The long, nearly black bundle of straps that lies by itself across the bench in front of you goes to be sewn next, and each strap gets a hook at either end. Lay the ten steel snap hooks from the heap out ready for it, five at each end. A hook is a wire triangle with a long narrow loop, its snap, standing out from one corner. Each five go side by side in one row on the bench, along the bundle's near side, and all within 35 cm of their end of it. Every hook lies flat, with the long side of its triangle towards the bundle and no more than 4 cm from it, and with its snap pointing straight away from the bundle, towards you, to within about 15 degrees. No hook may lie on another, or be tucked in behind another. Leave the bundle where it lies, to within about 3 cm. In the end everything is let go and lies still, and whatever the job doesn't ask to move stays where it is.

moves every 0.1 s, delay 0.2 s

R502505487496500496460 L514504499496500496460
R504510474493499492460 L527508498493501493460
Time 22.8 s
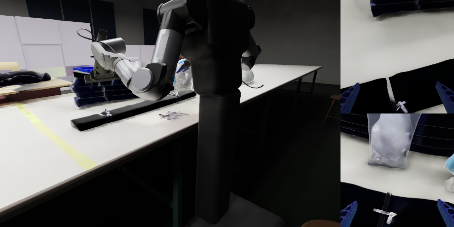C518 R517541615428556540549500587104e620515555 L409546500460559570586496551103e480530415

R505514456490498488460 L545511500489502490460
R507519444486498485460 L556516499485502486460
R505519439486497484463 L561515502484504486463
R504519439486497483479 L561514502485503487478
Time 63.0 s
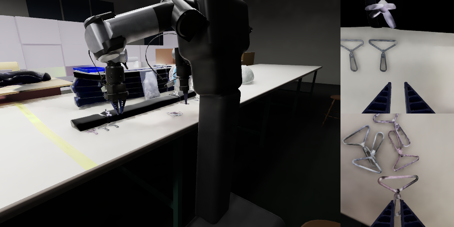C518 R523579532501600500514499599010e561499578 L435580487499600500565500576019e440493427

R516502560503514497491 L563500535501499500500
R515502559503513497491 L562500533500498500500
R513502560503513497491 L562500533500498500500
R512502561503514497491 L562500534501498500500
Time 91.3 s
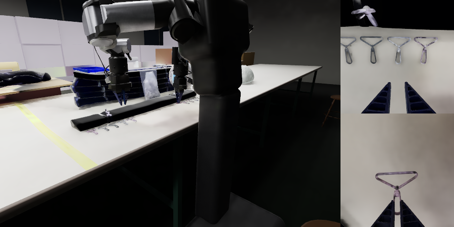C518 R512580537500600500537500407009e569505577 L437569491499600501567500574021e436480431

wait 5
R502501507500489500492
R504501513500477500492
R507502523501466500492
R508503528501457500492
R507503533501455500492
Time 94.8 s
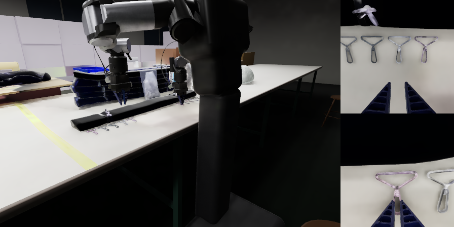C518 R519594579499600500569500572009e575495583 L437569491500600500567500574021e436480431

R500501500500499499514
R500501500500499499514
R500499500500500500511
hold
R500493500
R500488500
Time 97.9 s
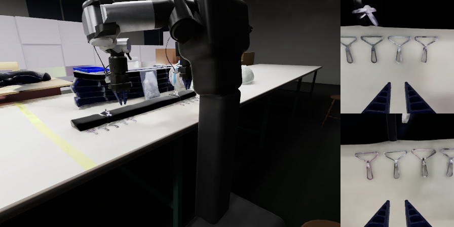C518 R530569590500600500569500572022e588479587 L437569491500600500567500574021e436480431

hold
hold
hold
hold
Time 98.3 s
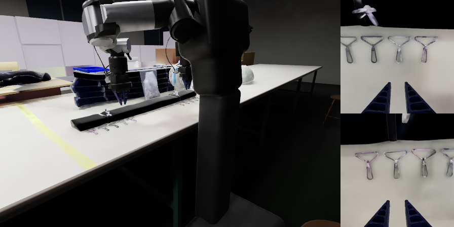C518 R530569590500600500569500572022e588479587 L437569491500600500567500574021e436480431

done
